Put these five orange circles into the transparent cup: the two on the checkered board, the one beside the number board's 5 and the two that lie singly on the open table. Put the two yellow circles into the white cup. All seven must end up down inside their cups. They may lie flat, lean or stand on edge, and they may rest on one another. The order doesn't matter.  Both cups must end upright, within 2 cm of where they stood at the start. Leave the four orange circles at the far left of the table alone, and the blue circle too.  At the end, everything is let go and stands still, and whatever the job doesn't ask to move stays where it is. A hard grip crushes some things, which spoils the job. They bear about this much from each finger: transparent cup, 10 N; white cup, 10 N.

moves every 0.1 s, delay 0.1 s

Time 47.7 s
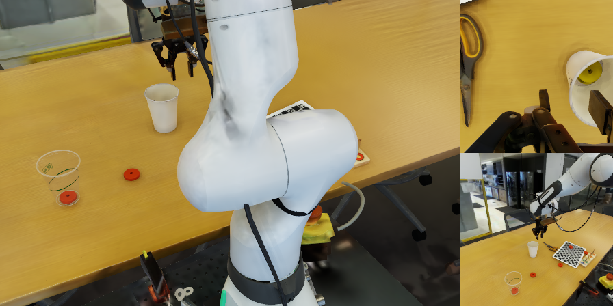C538 R469671544501600499406500466042e493550441

R586518493502498501520
R582522494502498502518
R580524494503498502509
R578527496503499503500
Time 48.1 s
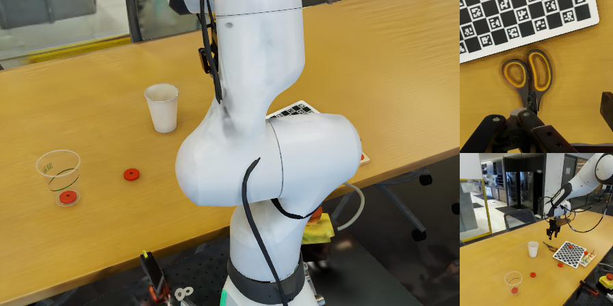C538 R498676542502600497406501465061e501549441

R577530498503499503500
R575535500503499503500
R574540502503499502500
R566542504503499502500
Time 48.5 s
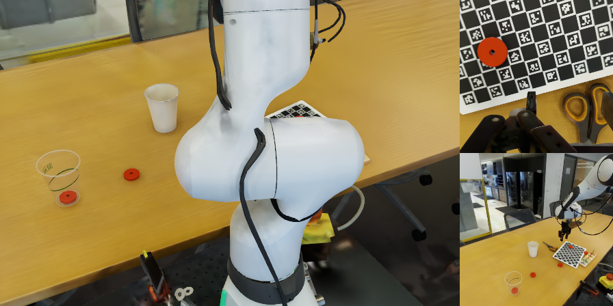C538 R524683540501600497406500465062e509551443

R558543506503499501500
R540540509503499501500
R526538512503499501500
R512533513503499501500
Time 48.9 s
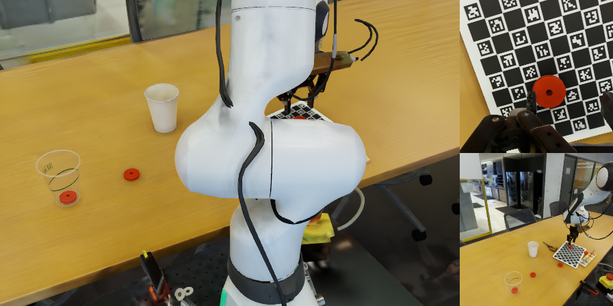C538 R541693538501600497406500465062e515556449

R504528513504499501500
R500524513504499501500
R500521512504499501500
R501515511504499502500
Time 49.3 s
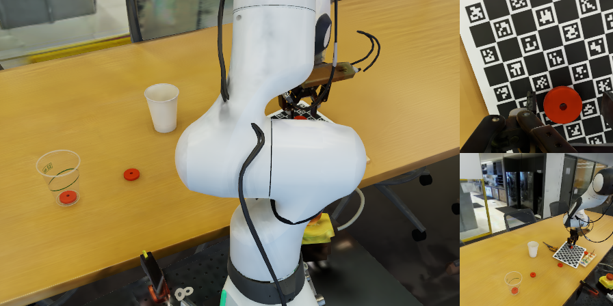C538 R543700538501600497406500465062e516560453

R502511510504500502500
R502507510503500501500
R502506509503500501500
R501506509503499501500
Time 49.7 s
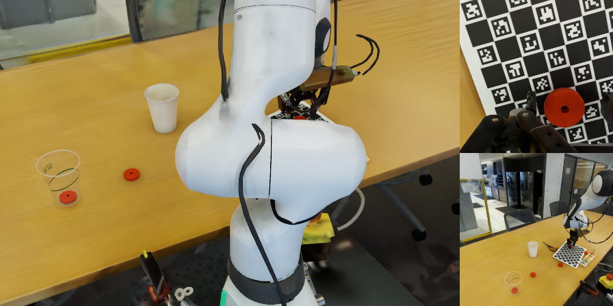C538 R543702539501600497406500465062e516561454

R501506508503499501500
R502506507
R502505505
R502503503
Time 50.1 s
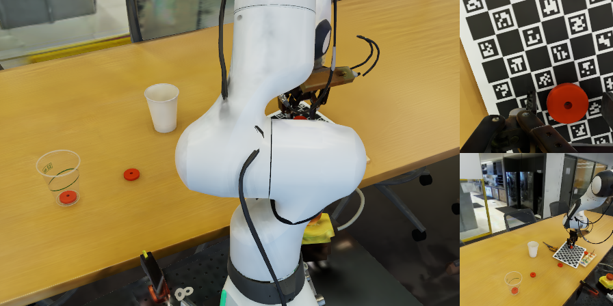C538 R543703540500600499407500464062e516562454

hold
hold
R500498499
R500498499
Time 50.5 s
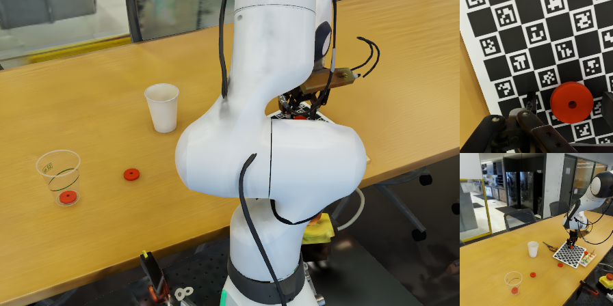C538 R543704541500600500407500464062e516563455

R500498499
R500498499
R500498499
R500499498
R500499498
R500499498
R500498498500501500460
R500498498500500500460
R499498498500500500460
R499498499500500500460
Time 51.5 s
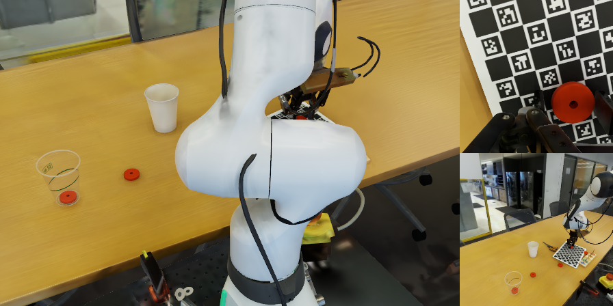C538 R544704541500600500407500464045e516563455

R499498498500500500460
R499499498500500500463
R499492498500500500463
R498485497500500500463
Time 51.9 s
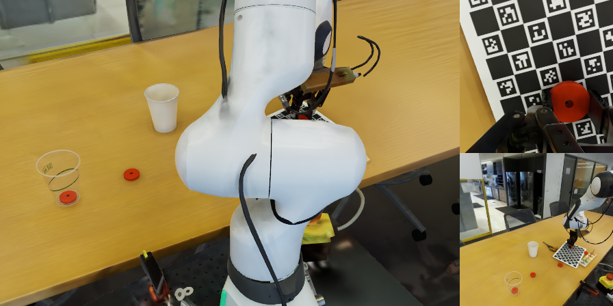C538 R544704541500600500407500464037e516562455

R488475492
R477468485
R457464473498499500490
R441462464498499500490
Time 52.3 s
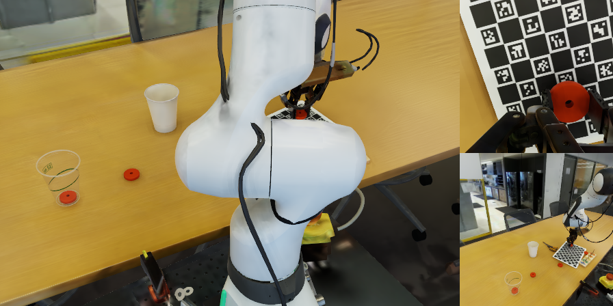C538 R541698541499600502407500463037e515558451

R430463455497497499490
R426465450497495498490
R425467447498493498490
R426469447498492498490
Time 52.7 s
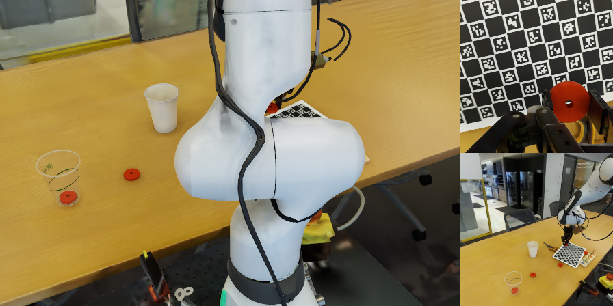C538 R519688533498600501409499459037e508548440

R427472448499491498490
R427473450499490498490
R427475451499489498490
R428476452499489497490
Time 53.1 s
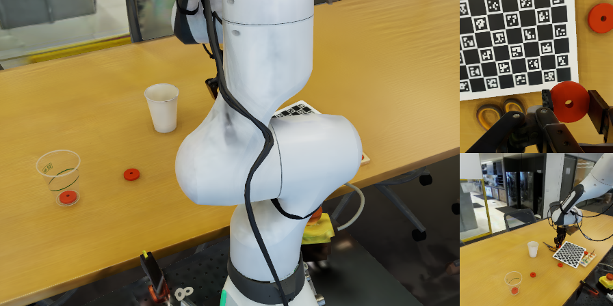C538 R494680519498600501414498449037e503541427

R428478452499488497490
R428479453500488497490
R428481454500488497490
R429482456500488497490
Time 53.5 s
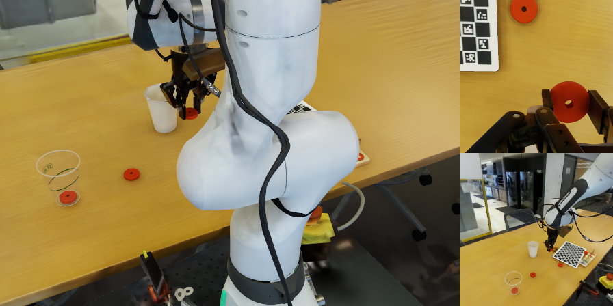C538 R469674506498600500422498438037e501537417

R429484457500489497490
R429486458500489497490
R429489459500490497490
R428491460500491497490
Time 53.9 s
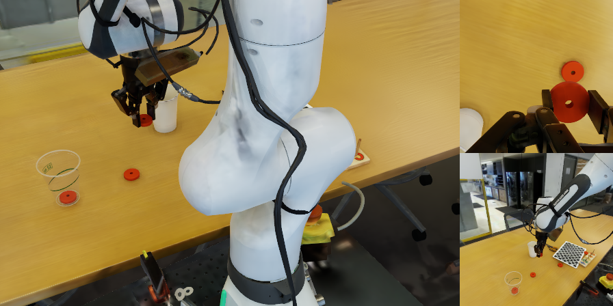C538 R445670493497600500431498428037e498535411

R426494462500492497490
R424496465500493496490
R427504469500495496490
R430512473500497496490
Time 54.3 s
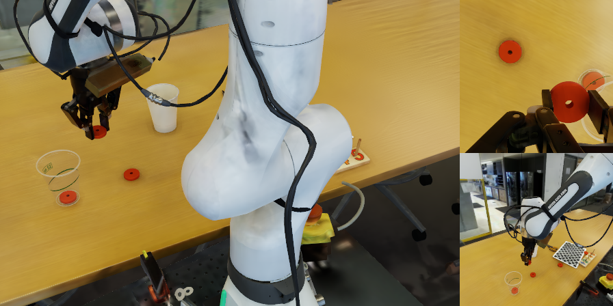C538 R422667479497600500438498421037e494535409

R444523482500499497490
R456531490499500497490
R472533500
R481533506
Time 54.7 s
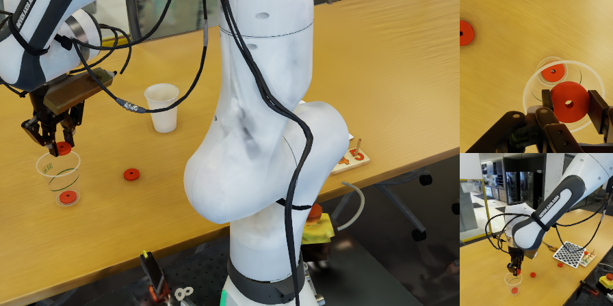C538 R407672470499600499441498419037e487538413

R487531509
R490529509
R491527509
R492527509
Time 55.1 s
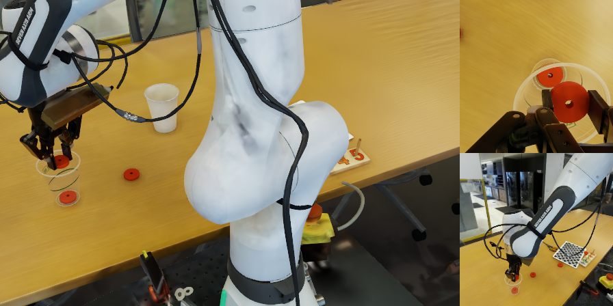C538 R405680470499600498441498419037e483541418

R492525508
R491523508
R491517508
R491512507
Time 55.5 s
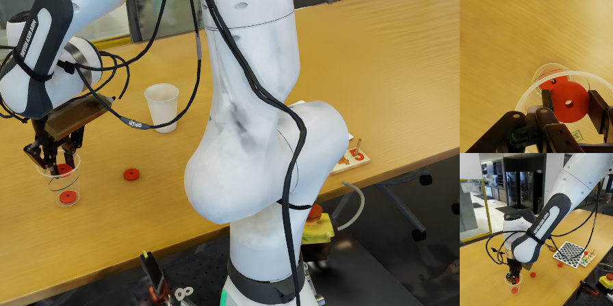C538 R405686470499600498441498420037e480543421

R491508507
R492505507
R492505507503501499514
R492505507502501499500
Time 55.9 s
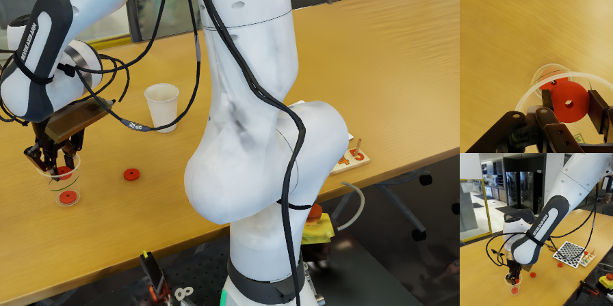C538 R405687470499600498441498420037e479544423

R493505505
R495504504
R498503503501501500491
R500501501500500500490
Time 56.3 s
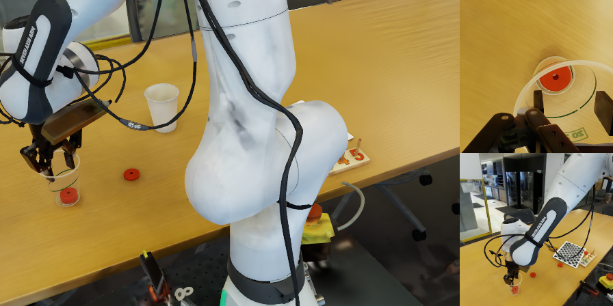C538 R403688472500600500440500420050e478545424

R500500500500500500493
R501498499
R501498499
R501499499
R501499499
R501499499
R501499499
R501499499
R501499499
R501490499
R501482499
R501466499
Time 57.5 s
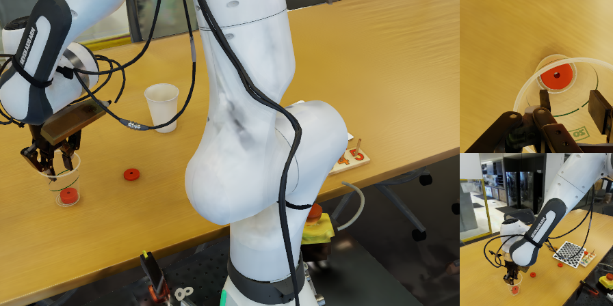C538 R403688472500600500440500420041e478545424

R502453497
R510449500
R518450504
R539465515
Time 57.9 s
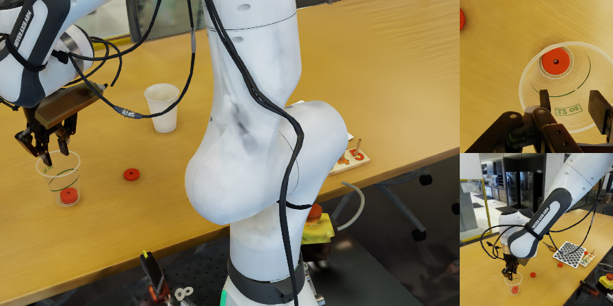C538 R403677474500600502439501421041e482542419

R557480525
R571505531
R577523533
R568545528498499500521
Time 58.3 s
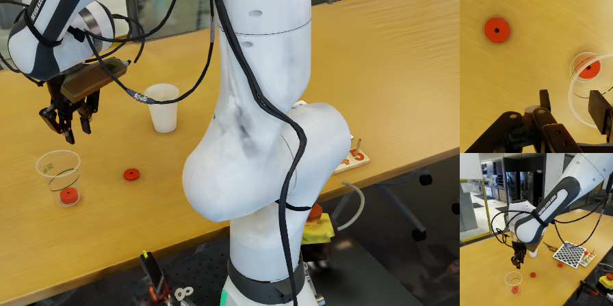C538 R417671483501600501439502421041e488539416

R556559524499499501521
R537568515499499502518
R524571510499499501509
R512563506
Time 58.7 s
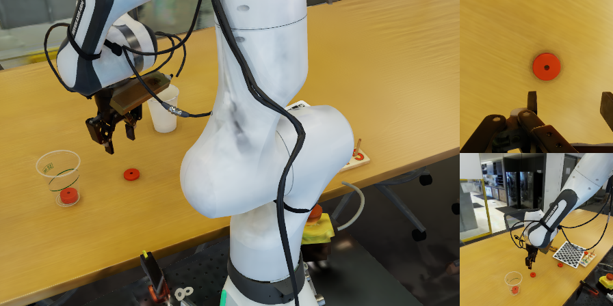C538 R434686490501600501438501421061e489541423

R505553504
R501539504
R499528506
R498521507
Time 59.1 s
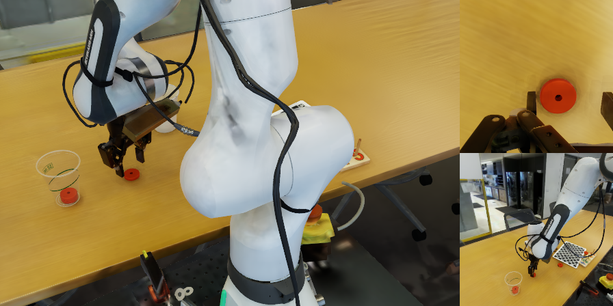C538 R437702490501600499439500421062e484547433

R498517506
R498513505
R498509505
R498506505
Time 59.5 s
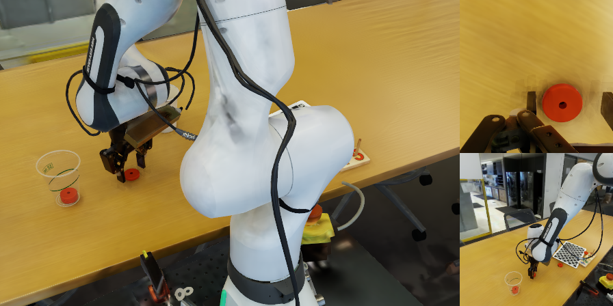C538 R437706490500600499439500421062e483550436

R498504504
R499504504
R499504504
R499504503
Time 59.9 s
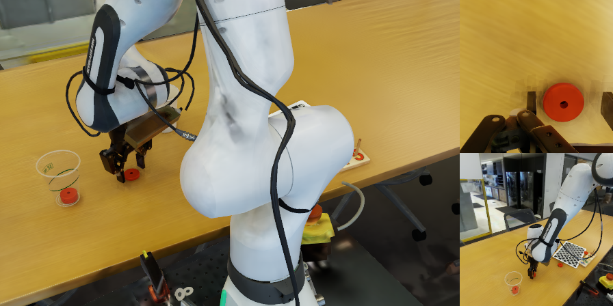C538 R437706491500600500440500420062e482550436

R499503502
R499502501
hold
hold
